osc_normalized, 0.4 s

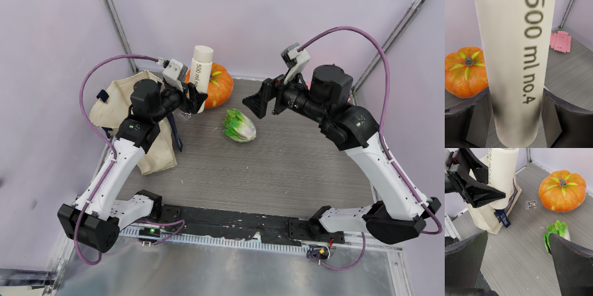R 252 -20 442, 61 76 -22, 75 -64 -18, 82. L 318 160 361, 82 -56 -8, -55 -83 9, 58. Camera -196 45 929, 49 3 -87, 9 -100 2

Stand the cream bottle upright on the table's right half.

[0.002, 0.001, -0.001, 0.002, 0.000, -0.006, -0.89, -0.027, -0.241, -0.019, -0.019, -0.058, -0.218, 0.59]
